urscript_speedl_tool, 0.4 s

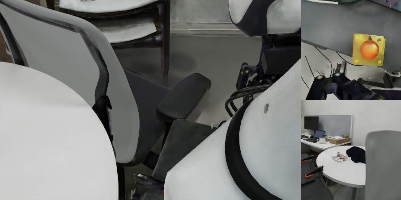R 246 614 518, 1 97 -24, -100 1 -1, 88. Camera 795, 0 75 66, 100 0 0

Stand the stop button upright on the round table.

speedl(in_tool([-0.001, -0.003, 0.015, 0.01, -0.01, 0.05]), a=5)
rq_move(0)
